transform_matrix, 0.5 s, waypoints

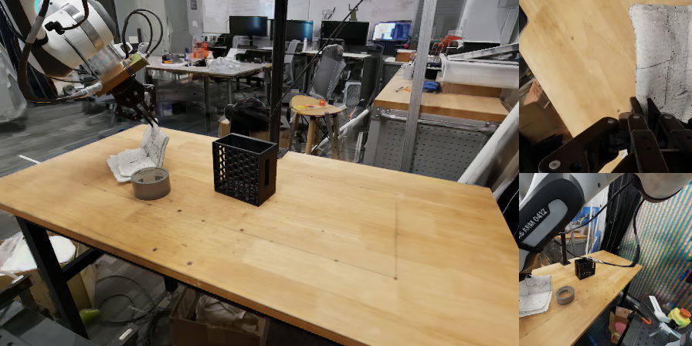R 672 265 125, 40 -31 -87, -70 51 -50, 9. Camera 49 -367 393, 81 38 -45, 44 -90 2
matrix: -0.598 -0.697 0.396 0.672 -0.801 0.514 -0.305 0.265 0.009 -0.500 -0.866 0.125; gripper: 0.009

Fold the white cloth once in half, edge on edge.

matrix: -0.598 -0.693 0.403 0.671 -0.802 0.512 -0.309 0.269 0.008 -0.508 -0.861 0.126; gripper: 0.000
